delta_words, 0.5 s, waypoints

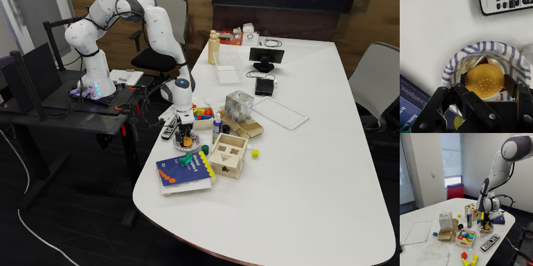R -78 919 1077, 0 100 0, 46 0 89, 68. Camera 955, 0 63 78, 100 0 0

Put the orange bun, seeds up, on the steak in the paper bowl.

R tipaway 0 open 12
